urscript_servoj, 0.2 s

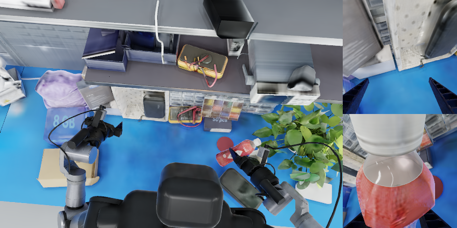R joints 30 -78 4 -131 -23 1 -10, 345 -252 166, 78 46 -42, 9 -76 -65, 60. L joints -3 30 23 -127 46 74 102, 437 324 192, 79 -19 -59, -27 -96 -4, 103. Camera -11 15 1320, 40 3 -91, 8 -100 1
servoj([0.5257, -1.3595, 0.0614, -2.2807, -0.4076, 0.0132, -0.1819]) # right
rq_move(106) # right
servoj([-0.0479, 0.5213, 0.4058, -2.2158, 0.8043, 1.2941, 1.7784]) # left
rq_move(0) # left

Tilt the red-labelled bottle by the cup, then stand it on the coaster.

servoj([0.5365, -1.3478, 0.0530, -2.3105, -0.2087, 0.0594, -0.3799]) # right
rq_move(204) # right
